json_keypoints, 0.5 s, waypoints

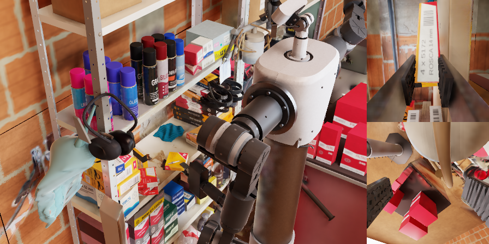R 338 -504 484, -2 0 -100, 65 -76 -1, 80. L 420 40 32, 95 -30 -1, -1 1 -100, 21. Camera -511 1331 1360, 48 -67 -57, -81 -59 0
{"right": {"points": [340.9, -504.0, 603.5, 305.8, -466.4, 484.1, 370.6, -542.6, 482.9]}, "left": {"points": [305.3, 75.8, 33.1, 419.6, 40.2, 11.3, 420.0, 39.7, 51.8]}}

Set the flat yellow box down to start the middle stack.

{"left": {"points": [318.7, 74.9, 11.0, 432.9, 39.4, -19.8, 433.4, 38.7, 38.7]}}
